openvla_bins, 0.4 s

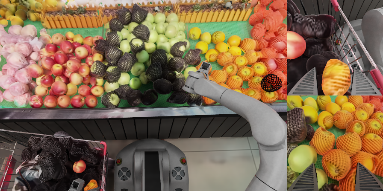R 339 -79 1148, 41 -7 91, 85 39 -35, 99. L -312 535 1222, 24 7 97, 93 25 -25, 87. Camera 1016, -2 -49 -87

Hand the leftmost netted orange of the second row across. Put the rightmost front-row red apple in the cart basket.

128 128 128 128 128 128 209 128 124 121 128 128 128 188
